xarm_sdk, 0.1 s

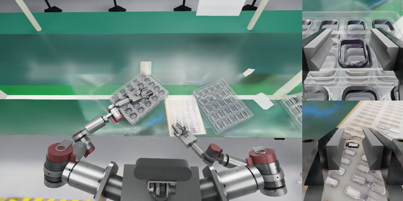R 383 -119 24, 77 46 -45, 51 -86 0, 23. L 636 82 100, 64 -65 -40, -71 -70 0, 48. Camera -80 20 1209, 50 3 -87, 3 -100 -2
right.set_servo_cartesian([383.4, -119.2, 24.3, -179.9, -63.1, 30.8])
right.set_gripper_position(232)
left.set_servo_cartesian([636.3, 82.2, 100.3, 179.7, -66.1, -45.1])
left.set_gripper_position(497)

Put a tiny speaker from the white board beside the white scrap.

right.set_servo_cartesian([383.1, -116.2, 23.1, -178.7, -61.1, 27.2])
right.set_gripper_position(241)
left.set_servo_cartesian([636.3, 82.2, 100.4, 179.8, -66.1, -45.3])
left.set_gripper_position(506)
